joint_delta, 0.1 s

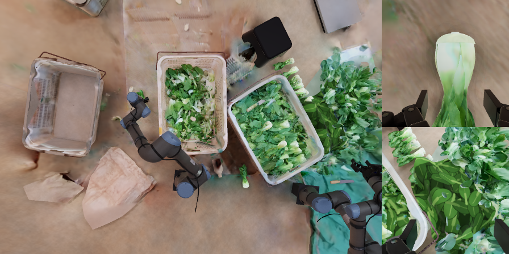R joints -71 -54 -112 -76 82 15, 376 -543 619, 50 1 -87, 1 -100 -1, 88. L joints -43 -144 -83 -54 90 -164, 549 889 43, -13 -13 -98, -50 86 -5, 67. Camera 565 617 2193, -7 -6 -100, 13 -99 5

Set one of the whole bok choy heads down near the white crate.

L500483495521500500499
